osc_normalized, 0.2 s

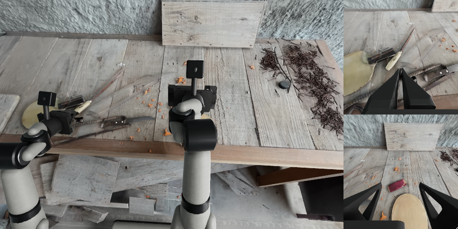R 670 -241 187, 87 0 -50, 0 -100 0, 89. L 624 187 81, 80 -8 -60, -9 -100 2, 6. Base. Camera 334 -207 624, 48 4 -88, 5 -100 -2

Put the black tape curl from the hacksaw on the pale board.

[0.000, 0.000, 0.000, 0.000, 0.000, 0.000, -0.98, -0.007, 0.214, 0.016, 0.004, 0.003, 0.017, 1.00, 0.000, 0.000, -0.002]
